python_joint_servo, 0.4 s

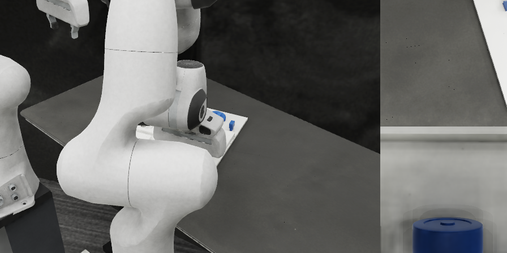R joints 33 24 -1 -145 4 168 56, 382 -20 35, 0 0 -100, 29 -96 0, 44. L joints 10 -31 13 -154 10 121 62, 326 402 307, -4 1 -100, -2 -100 -1, 78. Camera -382 -705 840, 62 55 -57, 66 -75 0
right.servo_j([0.576, 0.414, -0.026, -2.529, 0.065, 2.939, 0.982])
right.gripper.move(0.044)
left.servo_j([0.178, -0.545, 0.236, -2.681, 0.176, 2.109, 1.091])
left.gripper.move(0.078)

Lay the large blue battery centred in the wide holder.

right.gripper.move(0.000)
left.servo_j([0.178, -0.547, 0.235, -2.687, 0.175, 2.109, 1.089])
